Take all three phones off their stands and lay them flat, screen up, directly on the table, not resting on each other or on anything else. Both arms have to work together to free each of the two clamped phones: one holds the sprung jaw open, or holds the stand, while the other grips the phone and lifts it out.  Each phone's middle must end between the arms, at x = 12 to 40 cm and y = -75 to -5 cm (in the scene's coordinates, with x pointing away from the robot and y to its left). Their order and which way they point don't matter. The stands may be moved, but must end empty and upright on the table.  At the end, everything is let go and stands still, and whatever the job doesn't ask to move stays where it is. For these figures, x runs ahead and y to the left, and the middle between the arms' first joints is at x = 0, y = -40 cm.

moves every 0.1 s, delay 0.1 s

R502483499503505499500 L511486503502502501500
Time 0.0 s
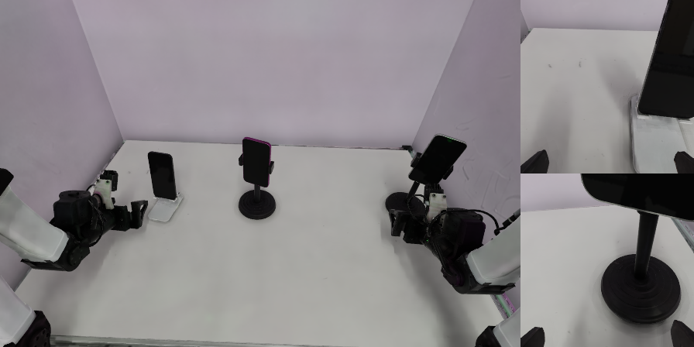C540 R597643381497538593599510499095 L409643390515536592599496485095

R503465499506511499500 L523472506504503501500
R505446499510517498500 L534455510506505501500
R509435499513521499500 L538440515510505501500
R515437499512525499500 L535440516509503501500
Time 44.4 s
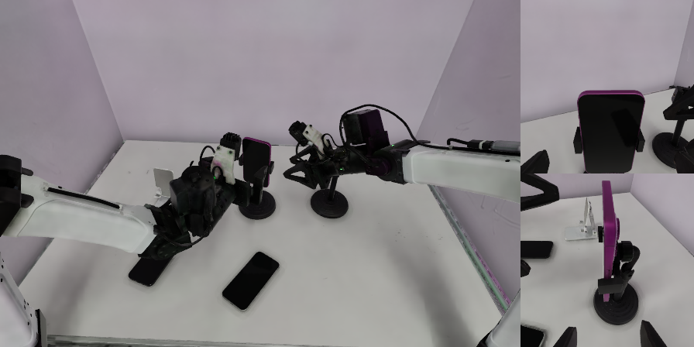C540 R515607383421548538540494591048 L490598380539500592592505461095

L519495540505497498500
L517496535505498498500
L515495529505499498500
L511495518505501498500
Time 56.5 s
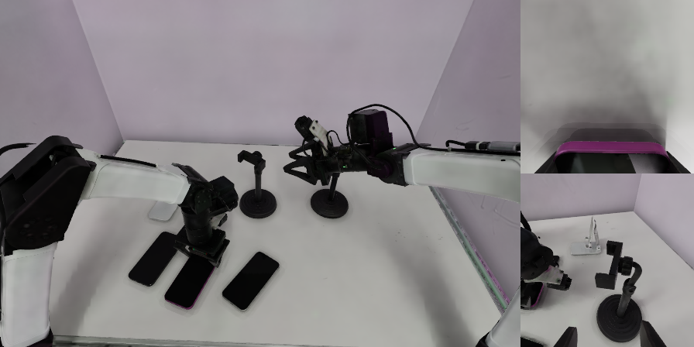C540 R514604384414538535536496593047 L464659354499600500593501462071

hold
hold
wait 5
L501499501501501500525
L500499501501501500525
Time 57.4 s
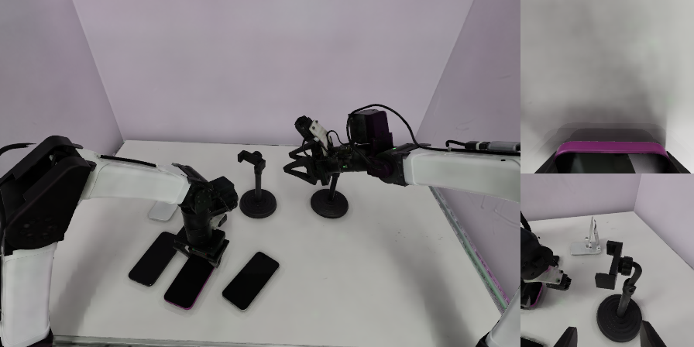C540 R514604384414538535536496593047 L464659354499600499593501462071

L500499501501500500524
hold
hold
hold
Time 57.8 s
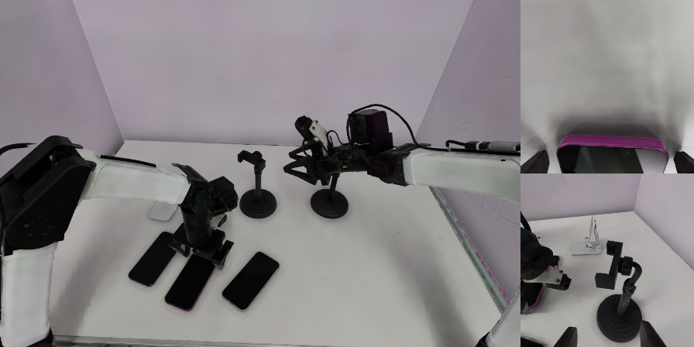C540 R514604384414538535536496593047 L463659354499600499593501462095

hold
L500483500
L500468500
L496452496
L493440493
L487439487
L482444482
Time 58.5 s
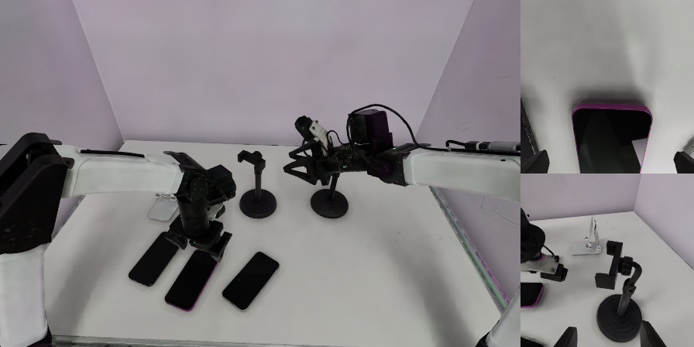C540 R514604384414538535536496593047 L463648353500600500593500462095

L485464485
L490480491
L496492496
L499496499
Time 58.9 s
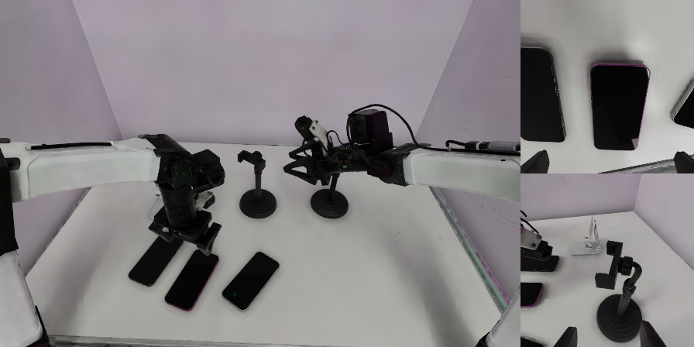C540 R514604384414538535536496593047 L459637349499600500593501462095

L501496501
L502496502
L502496502
L502498502
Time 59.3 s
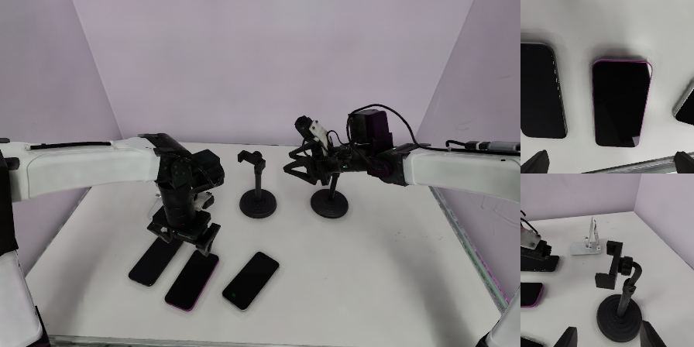C540 R514604384414538535536496593047 L458636349499600499593501462095

hold
hold
hold
hold
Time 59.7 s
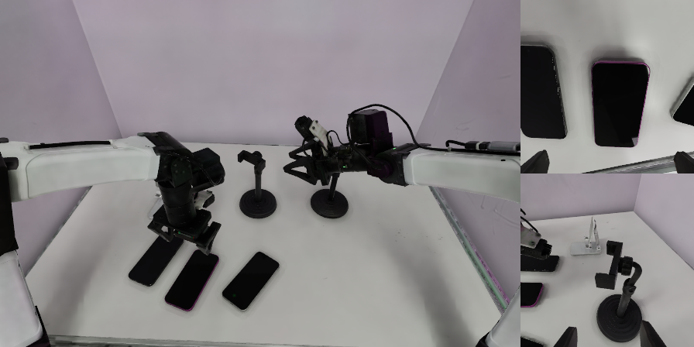C540 R514604384414538535536496593047 L458636349499600500593501463095

hold
hold
hold
hold
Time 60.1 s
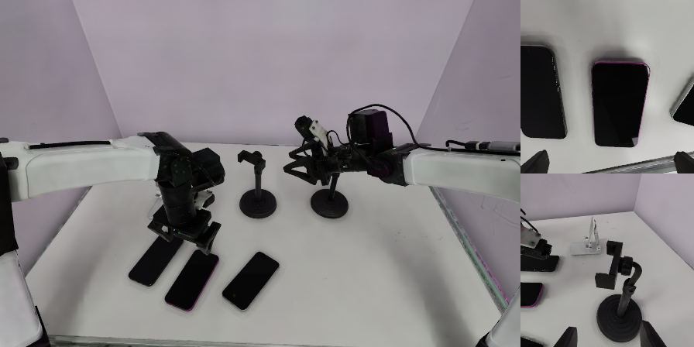C540 R514604384414538535536496593047 L458636349499600500593501463095

hold
hold
hold
hold
